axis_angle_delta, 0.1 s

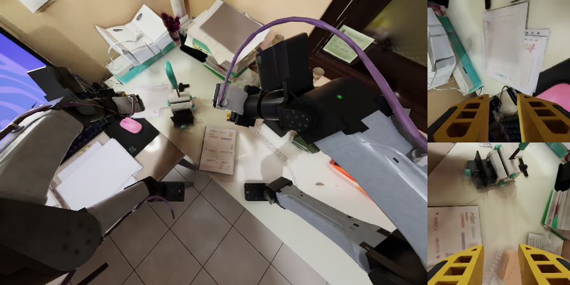R 264 -54 232, 45 47 -76, 89 -22 40, 31. L 338 341 158, 69 -2 -72, -72 -10 -68, 26. Camera 51 -2 561, 29 0 -96, 0 -100 0

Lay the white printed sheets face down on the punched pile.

done
